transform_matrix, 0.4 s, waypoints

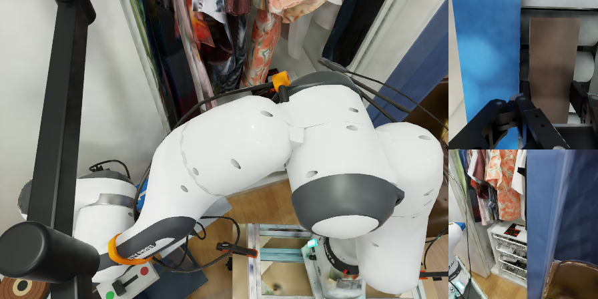R 624 3 169, 1 2 -100, -62 78 1, 45. Camera 322 146 968, 1 -45 -89, -100 -2 0
matrix: -0.781 -0.624 0.007 0.624 -0.624 0.781 0.017 0.003 -0.016 0.009 -1.000 0.169; gripper: 0.045

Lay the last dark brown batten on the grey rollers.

matrix: -0.793 -0.609 0.002 0.631 -0.609 0.793 -0.002 -0.003 0.000 -0.002 -1.000 0.164; gripper: 0.005
